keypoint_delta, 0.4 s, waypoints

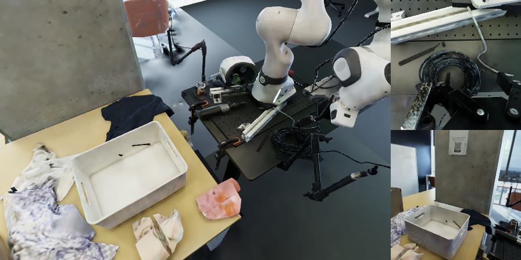R 456 649 529, -16 94 31, 86 -2 51, 82. Camera 868, 0 80 60, 100 0 0

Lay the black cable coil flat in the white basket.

R517505501501499502496503493
